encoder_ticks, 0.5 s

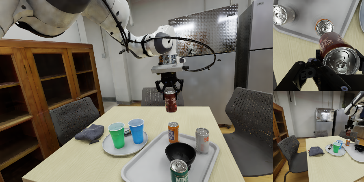R joints -13 41 -14 -76 9 115 -25, 672 -292 244, -2 0 -100, 8 100 0, 59. Camera -18 -347 464, 92 31 -23, 29 -95 -12
1898,2510,1888,1183,2149,3361,1759,59

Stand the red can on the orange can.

1886,2487,1893,1067,2154,3460,1729,18
